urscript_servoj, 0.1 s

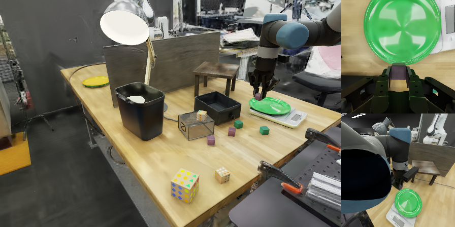R joints -216 -62 108 -136 -90 59, 544 -228 109, 0 0 -100, -100 9 0, 24. Camera 136 555 466, 69 -53 -48, -62 -79 -2
servoj([-3.7688, -1.0741, 1.8785, -2.3736, -1.5679, 1.0313])
rq_move(183)

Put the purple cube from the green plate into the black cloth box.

servoj([-3.7655, -1.0817, 1.8734, -2.3618, -1.5679, 1.0334])
rq_move(255)
